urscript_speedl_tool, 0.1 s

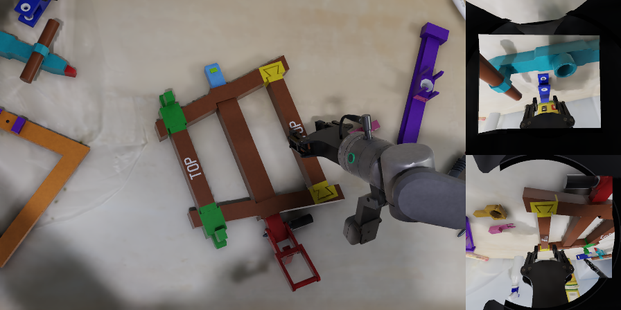R 265 780 234, -19 87 46, -93 0 -37, 39. L -160 797 456, 21 87 46, -91 0 42, 45. Camera 848, 18 96 23, 98 -18 0

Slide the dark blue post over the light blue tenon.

speedl(in_tool([0.000, 0.000, 0.000, 0.00, 0.00, 0.00]), a=5) # right
rq_move(112) # right
speedl(in_tool([0.002, 0.003, 0.029, 0.00, 0.00, 0.00]), a=5) # left
rq_move(97) # left
